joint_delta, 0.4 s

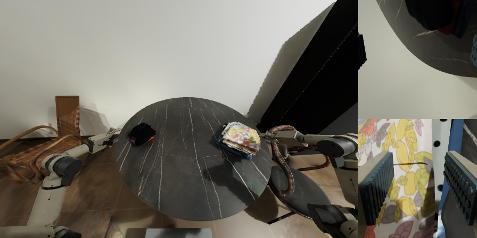R joints 150 -62 79 92 35 -88 -136, 607 -562 155, 70 13 -70, -31 -83 -46, 38. L joints -109 -89 100 -125 -7 67 109, 643 406 147, 87 -25 -43, -32 38 -87, 74. Base. Camera 167 -1 650, 79 0 -62, 0 -100 0

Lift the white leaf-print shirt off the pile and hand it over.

R492486494469489536484500 L500500500500500500500501 B500500500
